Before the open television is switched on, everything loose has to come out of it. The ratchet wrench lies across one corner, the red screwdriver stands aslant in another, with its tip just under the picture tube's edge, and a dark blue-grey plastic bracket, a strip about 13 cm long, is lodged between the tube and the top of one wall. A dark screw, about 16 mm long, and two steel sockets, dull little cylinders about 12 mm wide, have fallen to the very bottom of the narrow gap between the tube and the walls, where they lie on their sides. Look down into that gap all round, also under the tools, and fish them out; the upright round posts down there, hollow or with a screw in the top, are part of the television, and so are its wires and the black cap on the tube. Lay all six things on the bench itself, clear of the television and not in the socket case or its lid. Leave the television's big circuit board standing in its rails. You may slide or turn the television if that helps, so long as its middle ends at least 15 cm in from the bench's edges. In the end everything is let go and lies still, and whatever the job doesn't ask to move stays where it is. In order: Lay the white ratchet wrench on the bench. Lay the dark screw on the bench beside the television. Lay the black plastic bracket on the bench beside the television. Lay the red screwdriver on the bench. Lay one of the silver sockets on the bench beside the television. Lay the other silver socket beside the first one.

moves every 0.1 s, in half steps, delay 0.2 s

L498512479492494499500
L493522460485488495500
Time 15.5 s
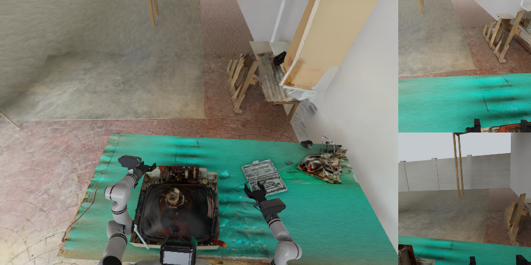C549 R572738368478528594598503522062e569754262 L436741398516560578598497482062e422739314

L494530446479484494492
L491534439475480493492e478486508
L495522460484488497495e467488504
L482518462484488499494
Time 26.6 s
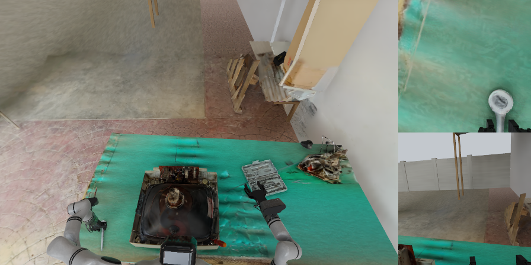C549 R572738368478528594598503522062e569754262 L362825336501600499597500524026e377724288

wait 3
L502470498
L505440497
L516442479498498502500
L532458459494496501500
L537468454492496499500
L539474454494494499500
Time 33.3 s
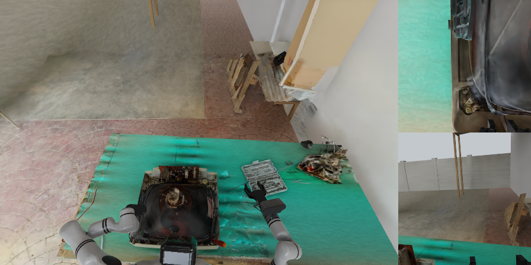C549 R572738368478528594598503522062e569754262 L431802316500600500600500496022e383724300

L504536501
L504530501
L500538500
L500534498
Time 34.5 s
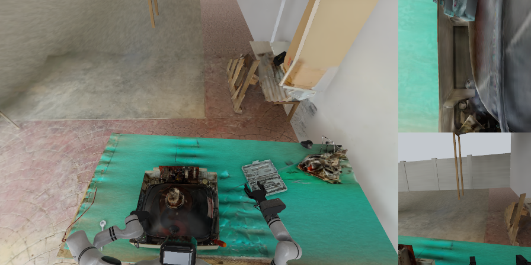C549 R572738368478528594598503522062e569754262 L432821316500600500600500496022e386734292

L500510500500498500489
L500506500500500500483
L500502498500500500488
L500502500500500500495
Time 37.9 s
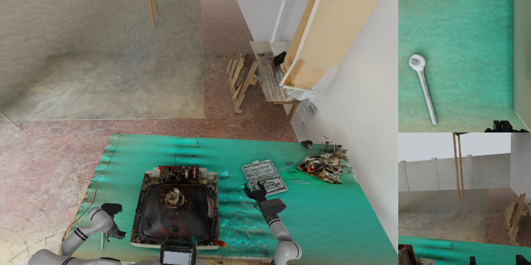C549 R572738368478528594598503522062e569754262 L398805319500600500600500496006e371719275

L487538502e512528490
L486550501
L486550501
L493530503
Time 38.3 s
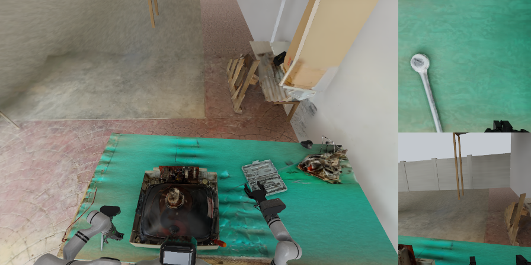C549 R572738368478528594598503522062e569754262 L394815319500600500600500496006e373724272

L498524502
L500526502
L500524500
L500520502
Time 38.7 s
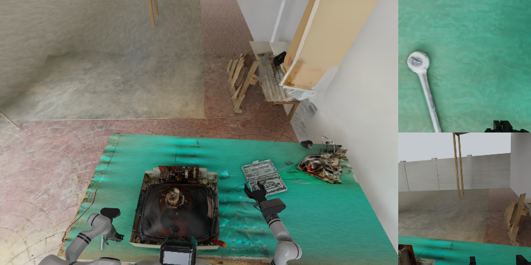C549 R572738368478528594598503522062e569754262 L393821320500600500600500497006e374727272

L500516500
L502514500
L500514500
L500514502
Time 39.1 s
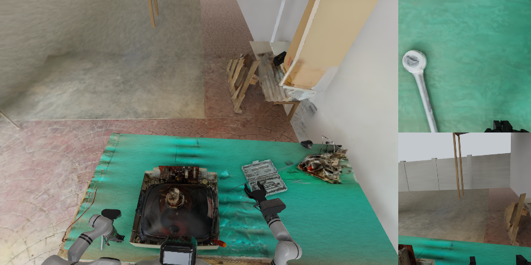C549 R572738368478528594598503522062e569754262 L393824320500600500600500497006e375729272

L500514502
L502508502500500500514
L502502502500500500511
L500500502500500500508
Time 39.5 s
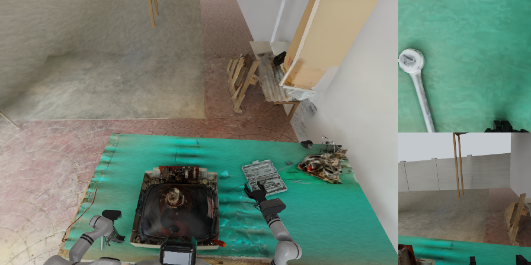C549 R572738368478528594598503522062e569754262 L393827320500600500600500497008e376730272

hold
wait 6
L502468502
L501436506
L496442520508510510500
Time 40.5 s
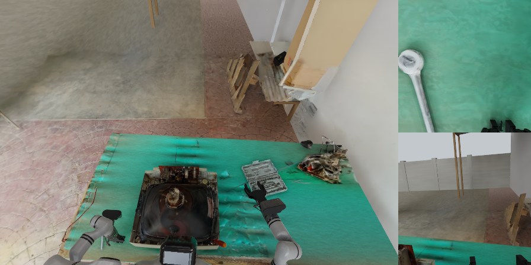C549 R572738368478528594598503522062e569754262 L393826320501600500600499497016e376730272

L495462526517520517500
L499472536521524520509
L496474542521522520509
L500476547521522520510
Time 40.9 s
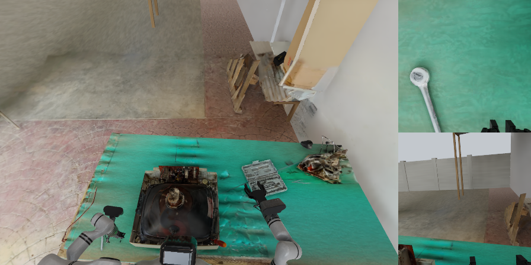C549 R572738368478528594598503522062e569754262 L394816325492599510599510486019e374726273

L502480545519522520506
L504480543519524520508
L503478541521524520505
L501476539521524518507e506514487
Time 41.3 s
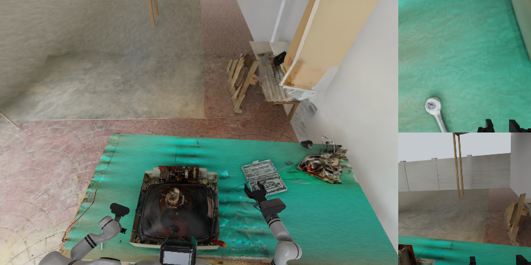C549 R572738368478528594598503522062e569754262 L394811334480594526592527472030e375727273

L497474536521522518505
L498468534521522518509
L497462538521524518507
L493456539521524518509
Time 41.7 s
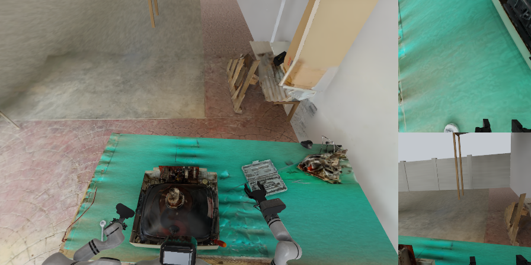C549 R572738368478528594598503522062e569754262 L393806341474587542583542463037e375729272

L489454537521524520506
L488452532515524517509
L493470517506514509507
L493488505
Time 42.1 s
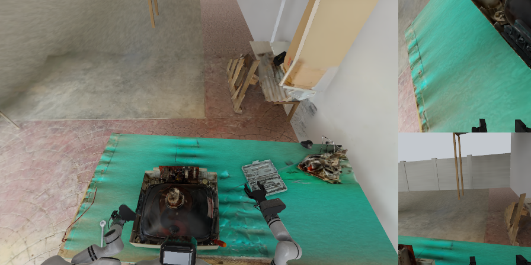C549 R572738368478528594598503522062e569754262 L392797350473576560567559455049e374727269

hold
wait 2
L504494501504512501510
L510490502506524501510
L511490496510524502506
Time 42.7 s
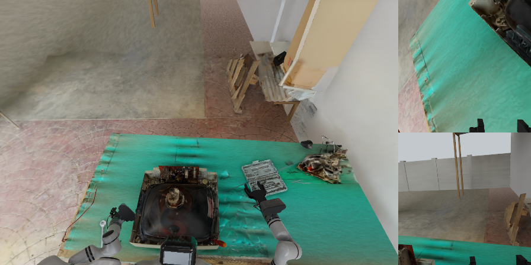C549 R572738368478528594598503522062e569754262 L392795351474574562565561454054e374725266

L518494489510522500500
L525494486513520498500e549520407
L522484492514522503500
L527484487516518503500
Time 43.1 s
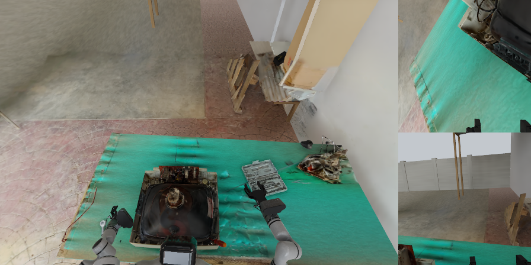C549 R572738368478528594598503522062e569754262 L394792351485569571552567446061e381731247

L526480489517520509500e569518425
L533482486517514507500
L531480487517514509500
L533480486516514511500
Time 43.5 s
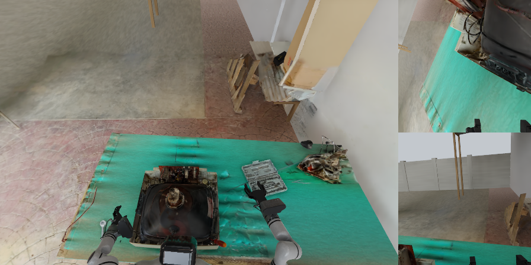C549 R572738368478528594598503522062e569754262 L401787349494558581536577448061e393733230

L533480484516512513500
L536486480514508513500
L538492482512506512500
L520496489507502507500
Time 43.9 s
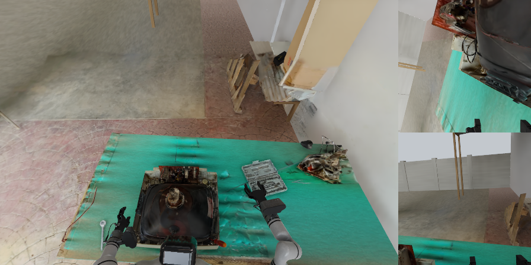C549 R572738368478528594598503522062e569754262 L409783345497548588521586453061e406733221

L516500493505500507500
L522504492504504511500
L519506493505502507500
L513506494505500505500
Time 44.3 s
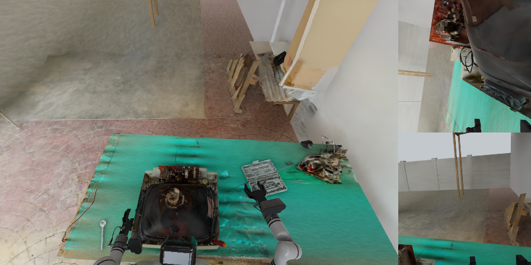C549 R572738368478528594598503522062e569754262 L414783343497544590513589457061e417733217

L509504496505500505500
L509504496503502507500
L511506496503502509500
L511506496504500509500
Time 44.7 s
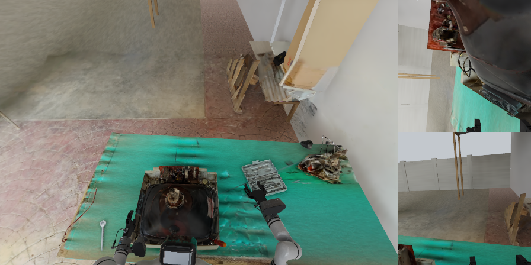C549 R572738368478528594598503522062e569754262 L417784342496541591508591459061e422734215

L509506496505500507500
L504502499
hold
hold
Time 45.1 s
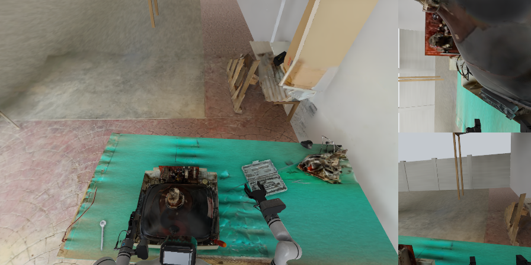C549 R572738368478528594598503522062e569754262 L419785341495539592502592461061e426734215

hold
L498522510
L496542522
L497544528502500498500
L501534529
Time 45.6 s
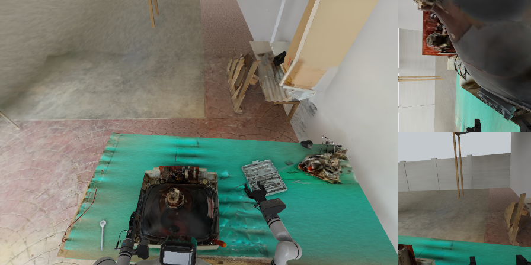C549 R572738368478528594598503522062e569754262 L418790343495539592502592461061e426736217

L501526527
L499518528
L499514526502502500500
L500514524
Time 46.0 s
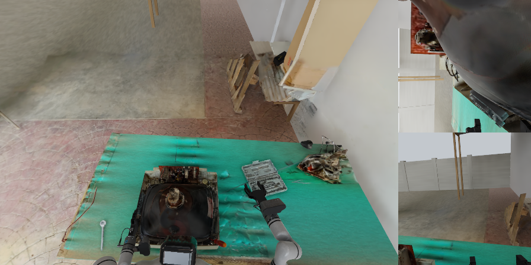C549 R572738368478528594598503522062e569754262 L418796348495538592502593462061e426742223

L499508516
L501504514
L499506514
L499506514
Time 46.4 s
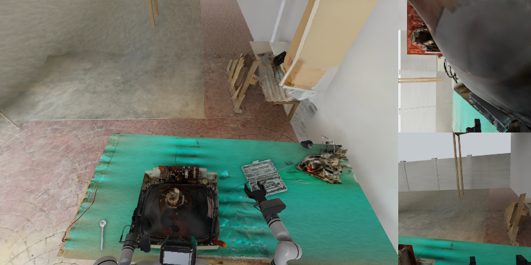C549 R572738368478528594598503522062e569754262 L418798352496537593501593463061e425745226

L499506514
L499506514
L499506514
L498506510
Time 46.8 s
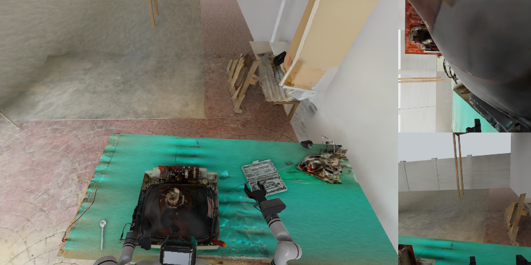C549 R572738368478528594598503522062e569754262 L418799355496537593502593463061e425747228

L499504504500500500460
L500502502500500500460
L500500502500500500460
L502502500498500500468
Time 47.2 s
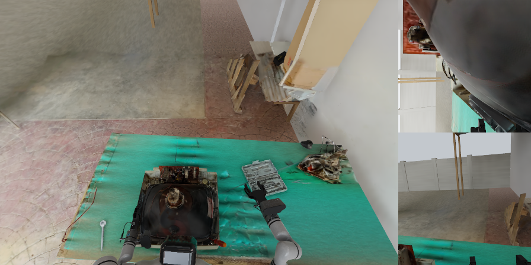C549 R572738368478528594598503522062e569754262 L418800356496537593501593463033e424748230

L502504500498500498469
L502504498500500498469
L502502498500500500470
hold
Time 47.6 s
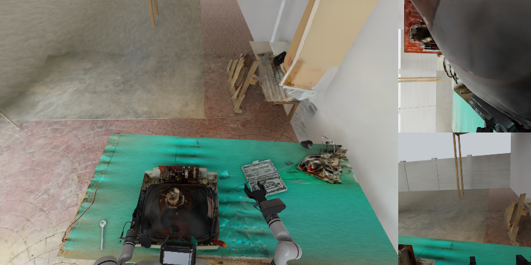C549 R572738368478528594598503522062e569754262 L418799356496537593502593463031e424748230

hold
hold
hold
hold
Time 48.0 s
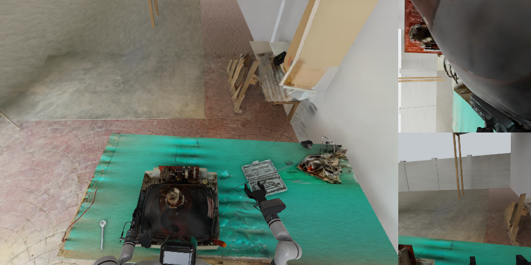C549 R572738368478528594598503522062e569754262 L418799356495537593502593463031e425748230

L502492500
L502480500
L500468500
L498460500502502500472
L492454501502500500475
L486448501502500500477
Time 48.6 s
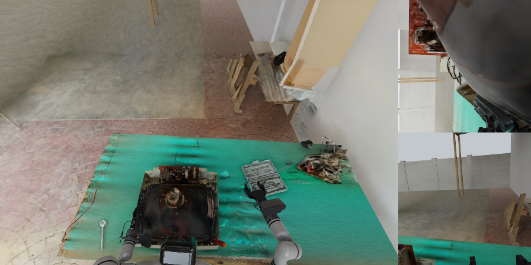C549 R572738368478528594598503522062e569754262 L419796356496538592502593462025e424747228

L459442503502502500479
L434442504504504501479e428476495
L428464507506504503479e418472501
L430486508507502497490
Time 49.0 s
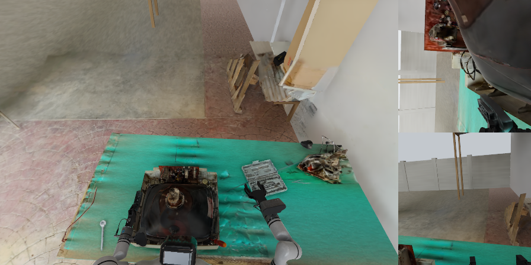C549 R572738368478528594598503522062e569754262 L413786356497538593501593462022e417744227

L426494507506504503490
L452488508506504501490
L460504509506504503490
L452526509
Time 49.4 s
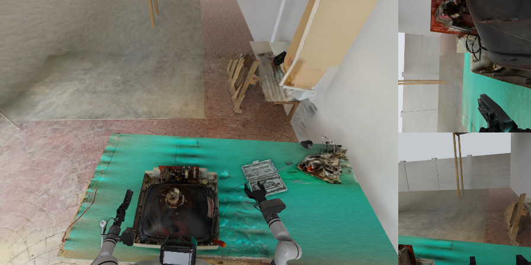C549 R572738368478528594598503522062e569754262 L399785357500536593501593464022e400738229

L441534510504504501490
L466510510e456484529
L472514511
L467536512
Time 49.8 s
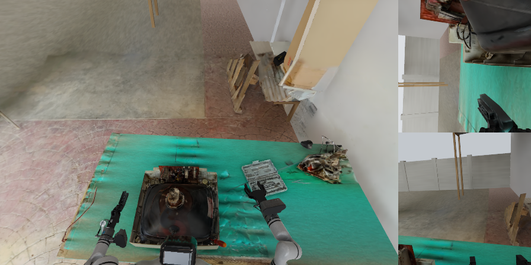C549 R572738368478528594598503522062e569754262 L390793357502535594500594465022e391736235

L459548511
L477518514506502501490
L485520514506502501490
L483532513506502501490
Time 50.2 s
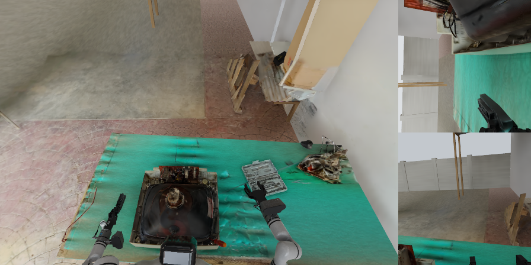C549 R572738368478528594598503522062e569754262 L384803358502535593500593465022e388737242

L486536512
L494512513506500499490
L500510510506500499490
L501512508
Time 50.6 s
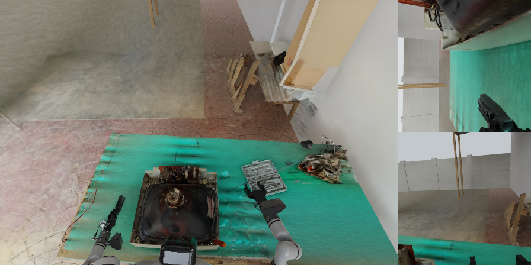C549 R572738368478528594598503522062e569754262 L381811358502535594499594465022e388741249

L503512509
L502506511
L503502509
L501498508
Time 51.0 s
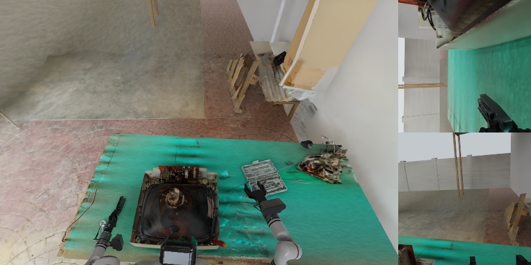C549 R572738368478528594598503522062e569754262 L381816358502534594499594466022e390744252

L501500508
L501502508
L503502507
L501496506504500499524
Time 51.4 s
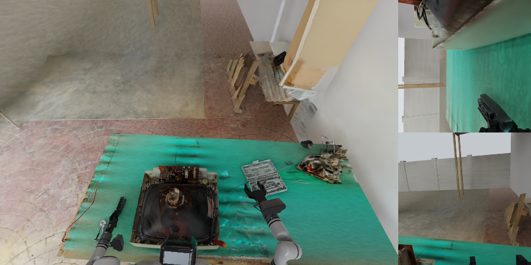C549 R572738368478528594598503522062e569754262 L381818358502534594499594466022e391745254

L501490508504500499524
L501488508504500499520
L501490506502500498505
L499490506
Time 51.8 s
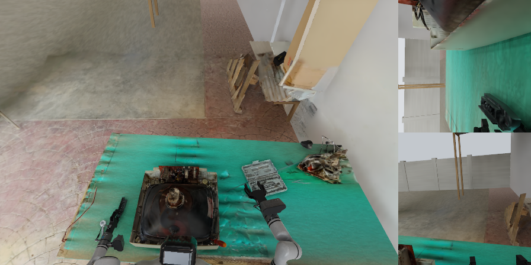C549 R572738368478528594598503522062e569754262 L381819359503534594499594466044e392746256

L497490506
L497492504
L498496502
hold
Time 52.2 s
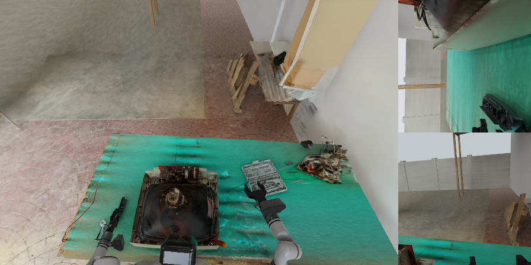C549 R572738368478528594598503522062e569754262 L381819359503533594499594467045e391746256

hold
hold
hold
R494508489488498498500 L500500480
R486518477479494494500 L499500461
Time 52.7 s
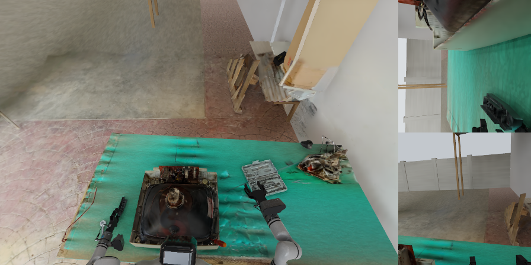C549 R572738368478528594598503522062e570754262 L381818359503533594500594467045e391746255

R481522468472490489500 L499500451
R479526462466490488500 L501496451
R479526462466490486500 L501472464500500502506
R479526460466490486500 L498448475500500502506
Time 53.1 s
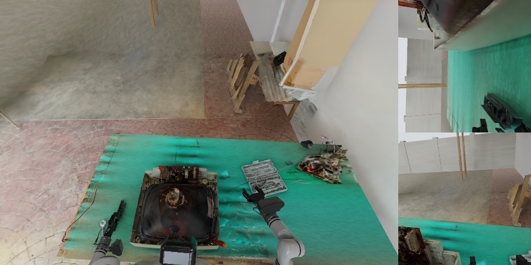C549 R569743361475547585597505525062e580748264 L381817351503533595500595467045e391743249

R480524464468490488495 L493436481500498502511
R483520469470490488495 L489436480498498502508
R488514475477492492500 L495450485498500500505
R487516471475492491500 L492456486498500502506
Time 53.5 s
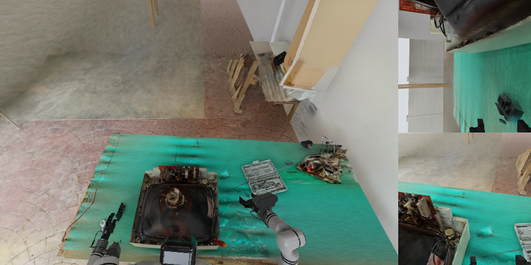C549 R565748354475566571595505530060e590739270 L382806348503532595500595468054e389737240

R480526464467492490500 L496452489498500502506
R479524462466488488500 L496472491
R481522462466488488500e531428532 L495496493
R481524460466490488495e528424527 L499504496
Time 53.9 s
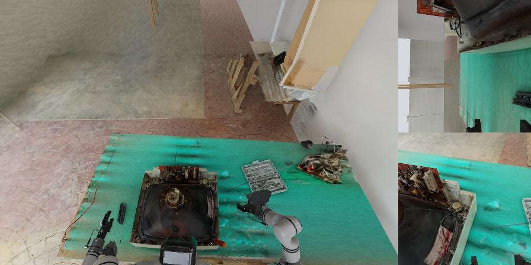C549 R560754346475583550593507535058e596727279 L381795346503532595499595468061e387729234

R485522461466490488495
R481522462465490490500
R478522464465490490500e496446546
R479522462465490490500e494444542
